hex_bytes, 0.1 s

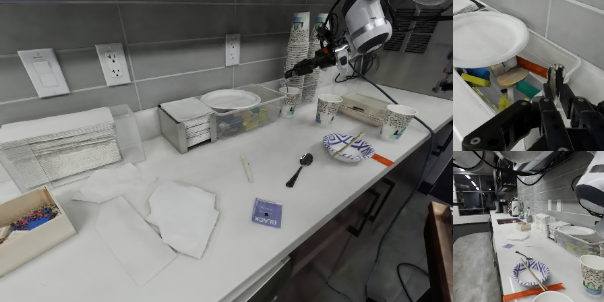R 249 225 905, -88 46 12, 14 0 99, 16. Camera 405, 0 55 84, 100 0 0

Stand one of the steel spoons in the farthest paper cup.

7D380482A8037CB7FEFFD
